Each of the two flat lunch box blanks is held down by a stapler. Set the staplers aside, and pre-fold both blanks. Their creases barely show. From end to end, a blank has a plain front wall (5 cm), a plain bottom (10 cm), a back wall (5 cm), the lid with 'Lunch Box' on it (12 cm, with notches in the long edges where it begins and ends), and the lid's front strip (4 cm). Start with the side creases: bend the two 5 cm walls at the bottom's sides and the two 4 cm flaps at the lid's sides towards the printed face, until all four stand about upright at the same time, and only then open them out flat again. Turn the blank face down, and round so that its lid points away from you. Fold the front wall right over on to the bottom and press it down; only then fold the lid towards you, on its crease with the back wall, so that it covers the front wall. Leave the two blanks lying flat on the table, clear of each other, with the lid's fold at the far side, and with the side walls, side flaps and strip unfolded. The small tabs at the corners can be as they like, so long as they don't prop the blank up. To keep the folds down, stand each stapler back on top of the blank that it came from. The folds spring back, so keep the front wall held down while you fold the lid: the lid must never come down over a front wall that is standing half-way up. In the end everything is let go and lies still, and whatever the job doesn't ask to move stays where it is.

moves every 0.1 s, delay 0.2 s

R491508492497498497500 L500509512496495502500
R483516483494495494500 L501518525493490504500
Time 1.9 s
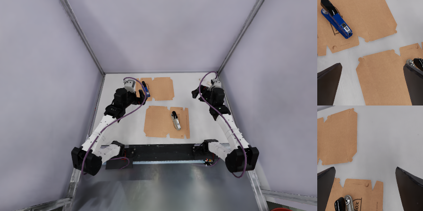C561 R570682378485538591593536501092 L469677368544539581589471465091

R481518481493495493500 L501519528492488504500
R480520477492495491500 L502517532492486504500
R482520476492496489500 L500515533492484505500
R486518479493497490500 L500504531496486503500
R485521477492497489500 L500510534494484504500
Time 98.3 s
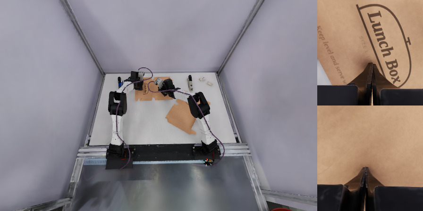C561 R506734418452563561564478574000 L462735426528578555595488470000

R496464494494487500514 L487504484493496503500
R493461492496480500510 L487504484493496503500
R489461490498473501516 L487504484493496503500
R486464487499469501510 L486504484493496503500
R483468483499466501516 L487504484493496503500
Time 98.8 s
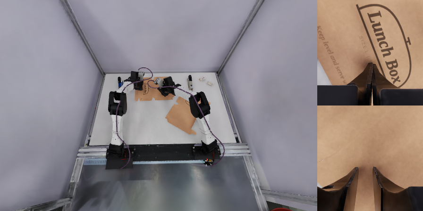C561 R508733413453575547557486581025 L462735426528578555595488470000

R481472481499465501510 L487504484493496503500
R482474480499465501516 L487504484493496503500
R482476478498465501509 L487504484493496503500
R483477480498465501515 L489506486493496503500
R483478481498466502509 L491508489493496503500
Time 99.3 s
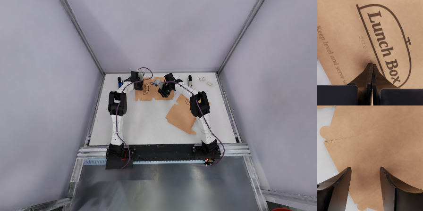C561 R508731406447581524529491595048 L462735426528578555595488470000

R484484484499473504507 L493510491493496503500
R485488486500481505500 L494511493493496503500
R485488490502487507500 L495512495494496502500
R483486497504491509500 L496513495494497502500
R481487499504492509500 L497514496495497502500
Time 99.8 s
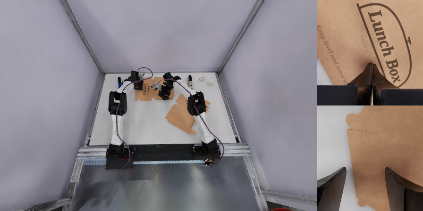C561 R509733401449586504504498600060 L461735426527579554595487471000

R480486503505493510500 L497515497495497502500
R478483507507494511500 L498515498496497502500
R478486507506494511500 L499516498496497502500
R478485507506494511500 L499516498497497502500
R479485505506494510500 L499516498497497502500
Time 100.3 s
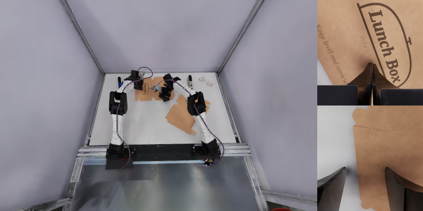C561 R509736399450587501502500600060 L461735426527581552595487471000

R480485505505494510500 L498516498497498502500
R480485505505494510500 L498516498497497502500
R481484504505494510500 L498516498497498502500
R480484504505494510500 L499516498498498502500
R482485503504495509500 L498516498498498502500
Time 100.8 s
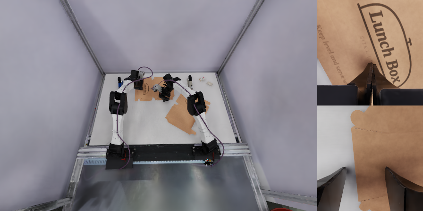C561 R509736399449586502501499600060 L461735426527581552595487472000

R485485503504496507500 L498516498498498502500
R489486502503497505500 L498516498498498502500
R493488502503498503500 L498516498498498502500
R496489502 L499516497498498502500
R499490504 L499516497498498502500
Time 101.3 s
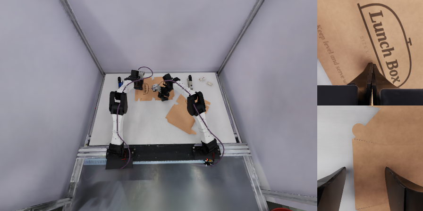C561 R505735400443582501496497600060 L461735426527581552595487472000

R500491504 L499516497498498502500
R500491504 L498516498498498502500
R500491504 L498516498498498502500
R500491503 L498516498498498502500
R501492502 L499516497498498502500
R501494501 L498516497498498502500
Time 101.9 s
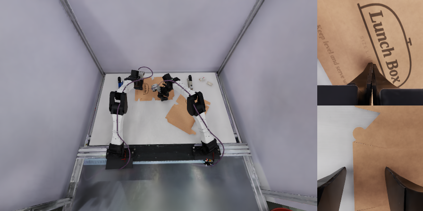C561 R504734400442582501496496600060 L461735426527581552595487472000

R502496501 L498516498498498502500
R502498500 L498516498498498502500
L499516498498498502500
R502502500 L499516497498498502500
R502502500 L499516497498498502500
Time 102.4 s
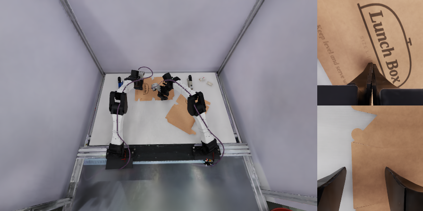C561 R504732400441581502496494600060 L461735426527581552595487472000

R502502500 L498516498498498502500
R502502500 L498516498498498502500
R502507500 L498516498498498502500
R502511500 L498516497498498502500
R501512500 L499516497498498502500
R501514500 L499516497498498502500
R501516501 L499516497498498502500
R501519501 L498516498498498502500
R502521500 L498516498498498502500
R502521502 L498516498498498502500
R503521503 L498516498498498502500
R503521502497501499500 L498516497498498502500
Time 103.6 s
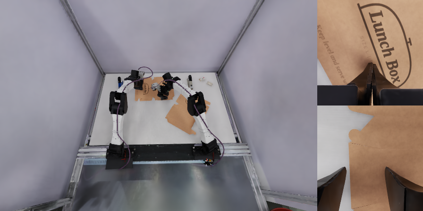C561 R503731401441581504496492600060 L461735426527581552595487472000

R503521502497501499500 L498516498498498502500
R503522502497501499500 L499516497498498502500
R503522502497501499500 L499516497498498502500
R503522502497501499500 L499516497498498502500
R502521501 L498516498498498502500
R501516501 L498516498498498502500
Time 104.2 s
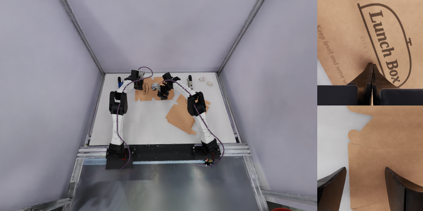C561 R503732402441581504496492600060 L461735426527581552595487472000

R500507501 L498516498498498502500
R500505500 L498516498498498502500
R500505500 L498516497498498502500
R500505499 L499516497498498502500
R501505499 L499516497498498502500
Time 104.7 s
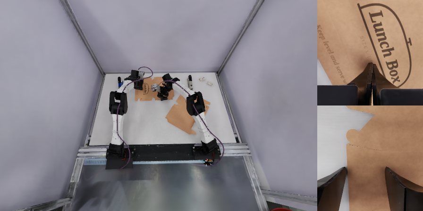C561 R503735402441581503496494600060 L461735426527581552595487472000

R501505499 L499516497498498502500
R501505499 L498516498498498502500
R501505498 L498516498498498502500
R501506499499500499492 L498516498498498502500
R501506500499500499492 L498516498498498502500
R502507501499500498486 L498516497498498502500
R502507503500500498491 L498516497498498502500
R502504504501500498492 L499516497497498502500
R502500503 L499516495497498502500
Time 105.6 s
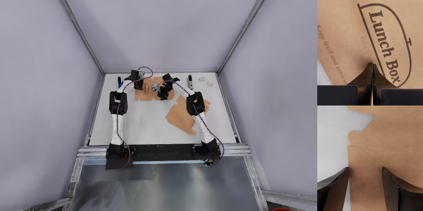C561 R503736402440580502497495600048 L461735426527581552595487472000

R502497503 L500516495497498502500
R502493503 L499516495497498502500
R503491504 L499516495497498502500
R503489504 L498516495496498502500
R503487504502500498495 L498516495496498502500
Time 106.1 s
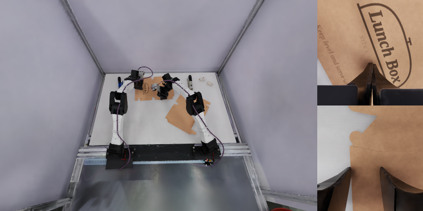C561 R503736402440580501497496600044 L461735427526581553595487472000

R503485504503500498495 L498516495496498502500
R503483503503499499495 L499516494496498502500
R502481504503499499500 L499516494496498502500
R502481504503499499500 L499516493496498502500
R502481504503499499500 L498516494496498502500
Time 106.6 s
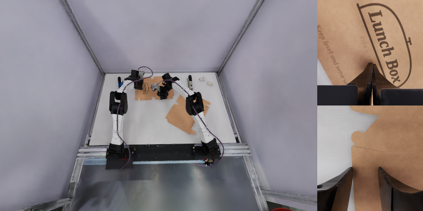C561 R503735402441581500497497600039 L461735427526581553595488473000

R502481503504499500500 L498516494496498502500
R502481503504499500500 L498516493496498502500
R502481503504499500500 L498516493496498502500
R502481503504499500500 L498516493496498502500
R502482503504500500500 L498516493496498502500
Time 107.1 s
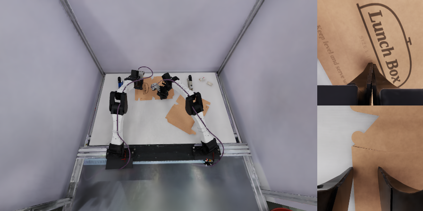C561 R503735402442581499496498600038 L461735427526581553595488473000

R501482503504500500500 L498516493496498502500
R501482503504500500500 L499516493496499502500
R500482503503500501500 L498516493496499502500
R499483502503500501500 L498516493496498502500
R498487502 L499516493496499502500
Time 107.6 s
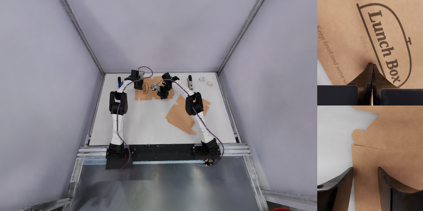C561 R504735402443582500496497600038 L461735427526580553595488473000

R498494501 L499516493496499502500
L498516493496499502500
R499506498 L498516493496498502500
R499507498 L499516493496499502500
R499506498 L499516493496499502500
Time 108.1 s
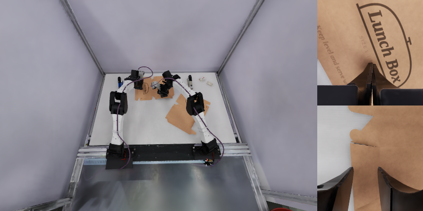C561 R503729403442582503496493600038 L461735427526580554595488473000

R499506498 L499516493496499502500
R499506498 L498516493496498502500
R500506499 L499516493496499502500
R500506499 L498516493496499502500
R500506499 L498516493496499502500
R499506498 L499516493496499502500
R499506498 L499516493496499502500
R499506498 L499516493496499502500
R501500495502498501500 L499516493496499502500
R502494491505496501500 L499516493496499502500
R507492486512496502500 L499516493496499502500
R508478490521497505500 L498516493496498502500
R508468495529498507494 L498516493496498502500
R505468504534499508494 L498516493496499502500
R502472509537499507493 L498516493496499502500
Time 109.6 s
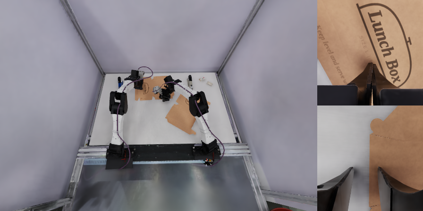C561 R508735395443582503493492599037 L461735427526580554595488473000

R502476509537499506500 L499516493496499502500
R498478511530499505500 L499516493496499502500
R497479515528499505500 L499516493496499502500
R497480518527499505500 L499516493496499502500
R501484513525499504500 L499516493496499502500
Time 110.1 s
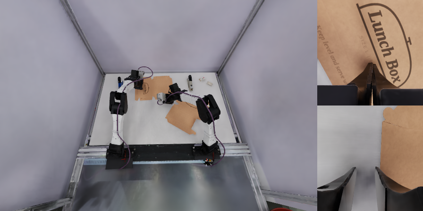C561 R512733391438575524493464593030 L461735427526580554595488473000

R501484511520500503500 L499516493496499502500
R500483512519500503500 L498516493496498502500
R502485511519500503500 L498516493496498502500
R505488508519500503500 L498516493496499502500
R506490507519501502500 L498516493496499502500
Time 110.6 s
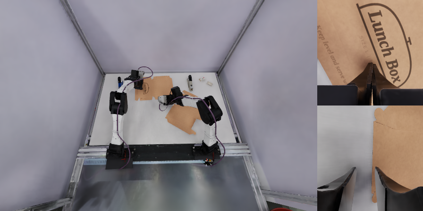C561 R513733393434566536493447585030 L461735427526580554595488473000

R506490507515502501500 L499516493496499502500
R505491507511502500500 L499516493496499502500
R505491506507503499500 L499516493496499502500
R505491505506503499500 L498516493496499502500
R504492505505503499500 L499516493496499502500
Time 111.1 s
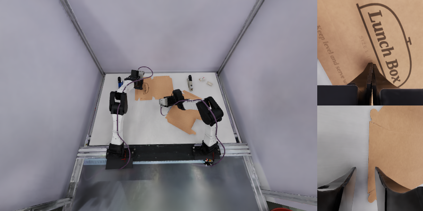C561 R513733393431559542493436577030 L461735427526580554595488473000

R504492505505502499500 L499516493496499502500
R503492504504502499500 L499516493496499502500
R502492503503501500500 L498516493496498502500
R501492502 L499516493496499502500
R500494501 L499516493496499502500
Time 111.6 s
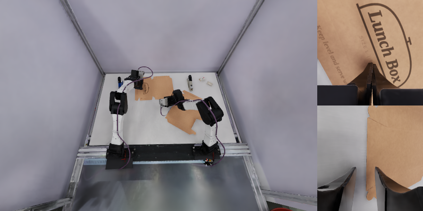C561 R514733394432558545494435575030 L461735427526580554595488473000

R499497500 L499516493496499502500
L498516493496498502500
L498516493496499502500
L498516493496499502500
R500502499 L499516493496499502500
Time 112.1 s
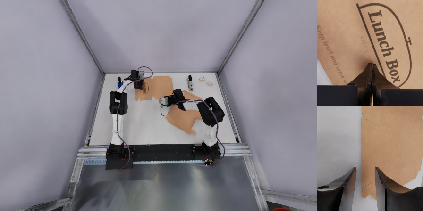C561 R514730395432557547494432574030 L461735427526580554595488473000

L499516493496499502500
L499516493496499502500
L499516493496499502500
L499516493496499502500
L499516493496499502500
L498516493496498502500
L499516493496499502500
L498516493496499502500
L498516493496499502500
L498516493496498502500
R497498502494501499500 L499516493496499502500
R495495504488501497500 L499516493496499502500
R493492507482502496509 L499516493496499502500
R491489510479502497509 L499516493496499502500
R493501505474502496513 L499516493496499502500
R495518497469502495507 L499516493496499502500
R497528493465501494511 L499518493496499502500
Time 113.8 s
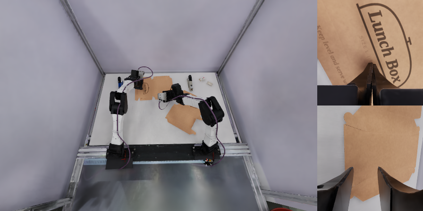C561 R511723399433560544494437577038 L461735427526580554595488473000

R497529492464501494507 L499519494496499502500
R496524493464501495512 L499520494496498502500
R496521491465501496507 L499522495496498502500
R499519486471501496505 L499521495496499502500
R501519483473500496506 L498523495496498502500
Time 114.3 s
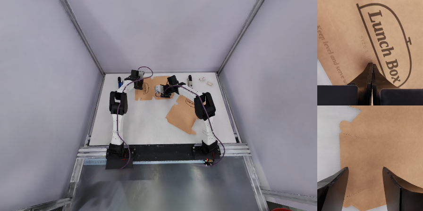C561 R507725405436573524493463593055 L461735427526580554595488473000

R501519481474500496506 L498523496496498502500
R499515487476500497505 L499524496496498502500
R500517487481501498500 L499524496496499502500
R504519484484501498500 L499524495496499502500
R505519483487501498500 L499524495496498502500
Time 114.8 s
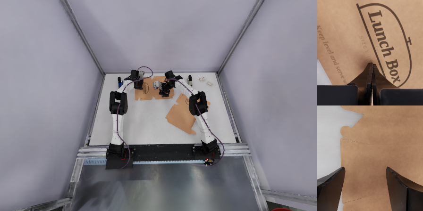C561 R505728407438578508492483598063 L461735427526580554595488473000

R502516488490501499500 L499524495496499502500
R501515490492501499500 L499524495496499502500
R500513491493501500500 L499524495496498502500
R500510492493501500500 L499524495496499502500
R501510492493501500500 L499524495496499502500
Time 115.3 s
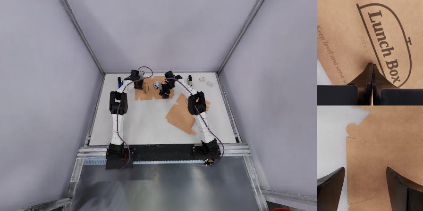C561 R506730405439579504492489599064 L461735428526580554595488473000

R501510492493501500500 L498524495496498502500
R501510493494500500500 L499524495496498502500
R501507494496500499500 L499524494496499502500
R500501497 L499524495496498502500
R499496500 L498524495496498502500
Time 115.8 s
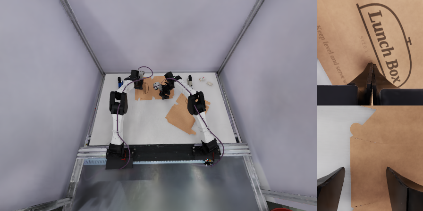C561 R506733403439579500492494600064 L461735428526580554595488473000

R499495502 L499524495496498502500
R499496502 L498524495496498502500
R499498501 L499524495496498502500
L498524495496498502500
L499524495496498502500
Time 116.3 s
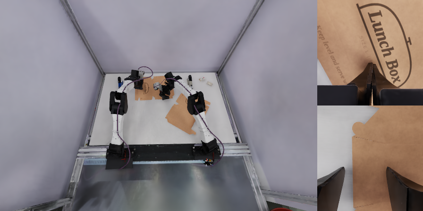C561 R506733403439579499493496600064 L461735428526580554595488473000

R500499502 L498524495496498502500
R500499501 L498524495496498502500
L498524495496498502500
L499524495496498502500
L499524494496499502500
R501504502 L499524495496498502500
R501507502 L498524495496498502500
R501507502 L499524495496498502500
R500509502 L498524495496498502500
R500511502 L499524495496498502500
R500513502 L498524495496498502500
R499515502 L499524495496498502500
R499515504 L498524495496498502500
R500515505 L499524495496498502500
R500514505 L498524495496498502500
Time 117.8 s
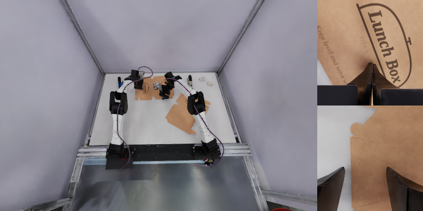C561 R506733404439579500493495600064 L461735428526580554595488473000

R500508505 L498524495496498502500
R500506502 L498524495496498502500
R500506500 L499524495496498502500
R500506500 L499524495496498502500
R500506500 L498524495496498502500
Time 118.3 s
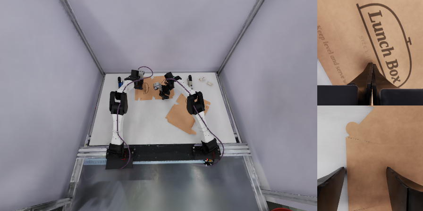C561 R506735405439579500493495600064 L461735428526580554595488473000

R500506501 L498524495496498502500
R501506501 L498524495496498502500
R501506500 L499524495496498502500
R501506499 L499524495496498502500
R501506499 L499524495496498502500
R501506499 L498524495496498502500
R501506499 L498524495496498502500
R502506499 L498524495496498502500
R502506499 L498524495496498502500
R502507500500500499488 L498524495496498502500
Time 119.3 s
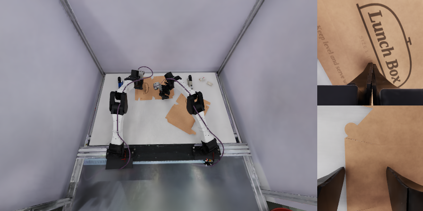C561 R505735405438579500493495600064 L461735428526580554595488473000

R502508500499500499488 L498524495496498502500
R502505501500501499488 L499524495496499502500
R501502503 L499524494495499502500
R501499504501501499494 L499524494495499502500
R502496505501501499495 L499524494495499502500
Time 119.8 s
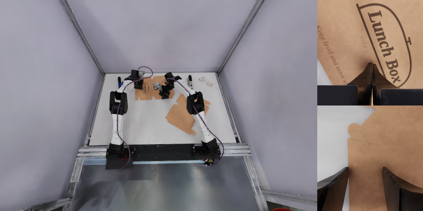C561 R505735405438578498492496600051 L461735428526580554595488473000

R501494505501501499492 L499524493495499502500
R501492505501501499494 L499524492495499502500
R501489506502501499492 L499524492495499502500
R500487507502501499495 L499524491495499502500
R500484507503501500492 L499524491495499502500
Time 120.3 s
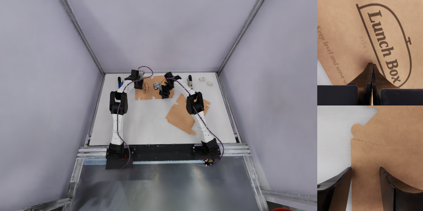C561 R505735404438579497492497600043 L461735428526580554595488473000

R500482508503501500494 L499524491495499502500
R500482508504501500500 L499524490494499501500
R500483509504501501500 L499524490494499501500
R500483508505501501500 L499524490494499502500
R500483508505501501500 L500525489494499502500
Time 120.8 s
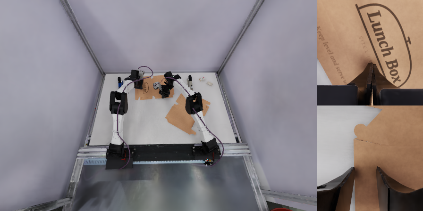C561 R506735404440580495492500600034 L461735429525580555596488473000

R500483508505501501500 L500524489494499502500
R500483508505501501500 L499525489494499501500
R500483508505501501500 L499525489494499501500
R500483508505501501500 L499524489494499502500
R499484507505501501500 L500524489494499502500
R499485506504501501500 L499525489494499502500
R499485505504501502500 L499525489493499502500
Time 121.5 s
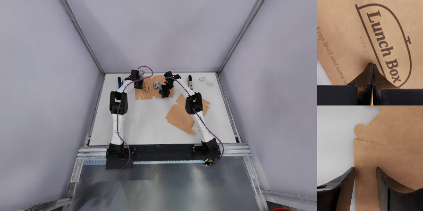C561 R506735405440580496492499600034 L461735429525579555596488473000

R498486505503501502500 L498525488493499502500
R498487504503501502500 L499524488493499502500
R498494502 L499525488493499502500
L499525488493499502500
R500507494496500499500 L499525488493499502500
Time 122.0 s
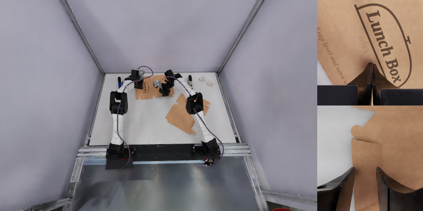C561 R506730407439579501493494600034 L461735429525579556596488473000

R501512491494500498500 L498524488493499502500
R502513490494500498500 L498525488493499502500
R502512491494500498500 L498525488493499502500
R502511493495500499500 L499524488493499502500
R502511494496500499500 L499524488493499502500
